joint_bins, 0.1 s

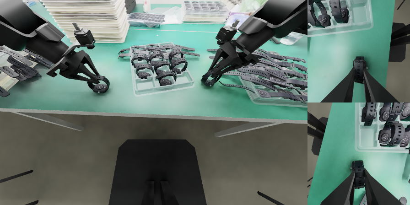R joints -96 57 96 -103 -93 56 64, 460 -187 49, -10 41 -91, 98 21 -1, 19. L joints 96 -68 -95 115 93 -40 -66, 430 218 50, 2 -42 -91, -100 -6 1, 19. Torso joints 200. Base. Camera 217 24 263, 49 0 -87, 0 -100 0

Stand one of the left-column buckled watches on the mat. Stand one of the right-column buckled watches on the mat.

128 129 128 128 128 128 128 18 128 128 128 128 128 128 128 18 128 128 128 128
